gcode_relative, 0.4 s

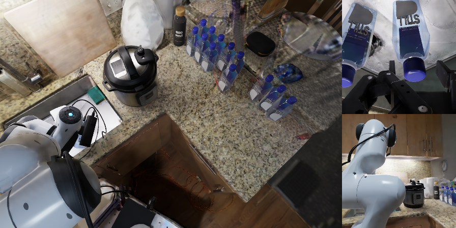R 238 534 178, -17 46 -87, -94 -35 0, 60. Camera 235 -37 1068, 35 18 -92, 45 -89 0

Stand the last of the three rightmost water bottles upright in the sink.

G91 G1 X27.2 Y-67.5 Z50.4 A0.0 B0.1 C-7.3 S60.4
